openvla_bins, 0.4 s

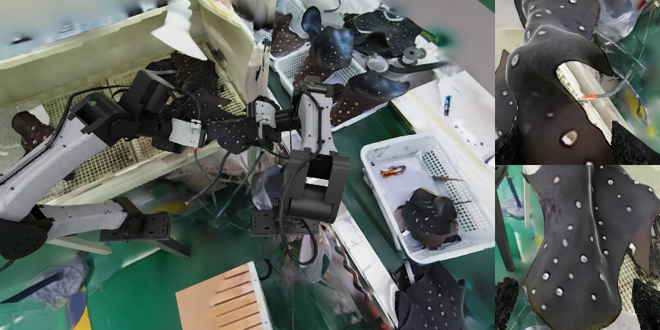R 0 -107 728, -86 8 50, -2 -99 13, 93. L -160 -89 689, 37 0 93, -19 98 8, 66. Camera 880, 0 -42 -91

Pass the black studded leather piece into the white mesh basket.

128 128 128 127 128 128 255 129 129 128 127 129 129 71
